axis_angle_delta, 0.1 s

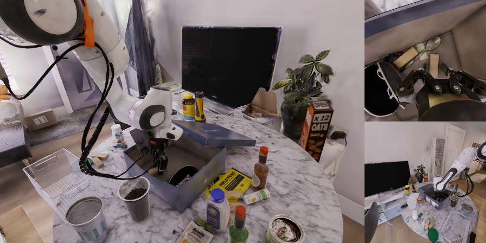R 562 97 19, -15 7 -99, 41 91 0, 55. Camera 160 -420 578, 66 59 -47, 64 -77 -7

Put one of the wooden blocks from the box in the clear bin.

position: 0.0 0.0 0.0; rotation: 0.16 0.47 0.87 0.1; gripper: 1.6
